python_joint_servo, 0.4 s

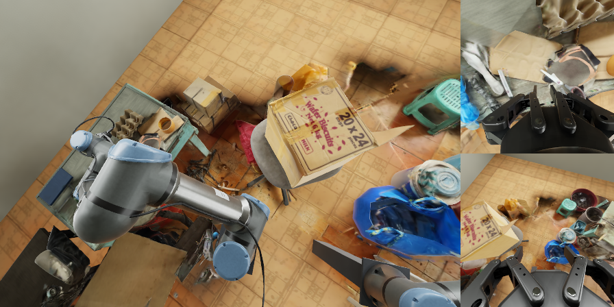R joints -73 -55 -113 -76 81 15, 379 -349 527, 47 -3 -88, -2 -100 2, 87. L joints -13 -129 -94 -47 90 23, 273 886 79, 0 -1 -100, 80 -60 1, 32. Camera 173 242 1047, 22 15 -96, 21 -97 -11
right.servo_j([-1.275, -0.955, -1.964, -1.324, 1.410, 0.259])
right.gripper.move(0.087)
left.servo_j([-0.219, -2.253, -1.644, -0.817, 1.573, 0.408])
left.gripper.move(0.032)

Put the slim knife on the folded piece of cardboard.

left.servo_j([-0.024, -2.249, -1.696, -0.769, 1.573, 0.366])
